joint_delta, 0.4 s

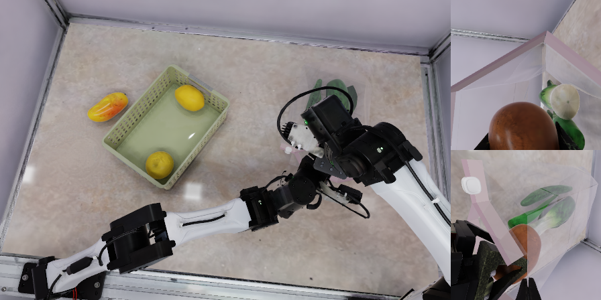R joints 41 105 111 -79 23 -37, 339 -191 230, 44 -12 -89, 86 -23 46, 1. L joints -67 146 114 23 -26 78, 344 -215 157, 75 -64 -13, -20 -3 -98, 50. Camera 71 20 920, 32 2 -95, 10 -100 1

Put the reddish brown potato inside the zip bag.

R502501499489496499499 L524551553490498505496
